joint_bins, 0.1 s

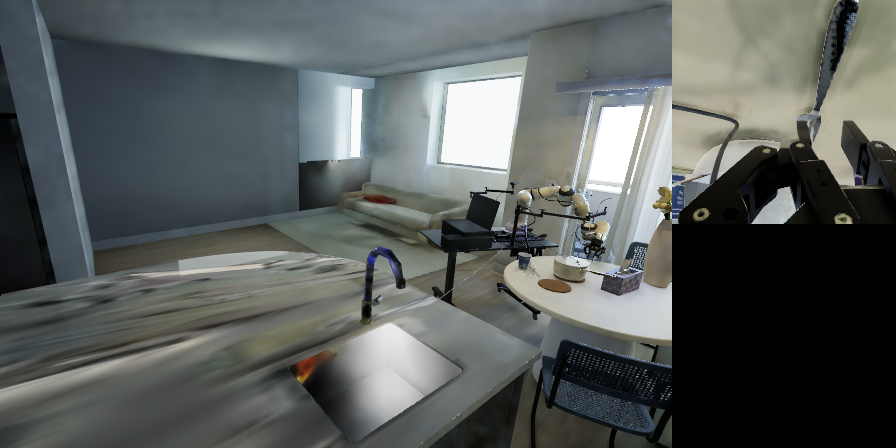R joints -33 72 -53 -92 6 153 85, 747 51 48, 40 -61 -68, 84 55 0, 31. Camera 2822 -2264 1034, -95 15 -28, 16 99 0

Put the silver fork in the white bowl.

126 131 129 131 129 128 129 87
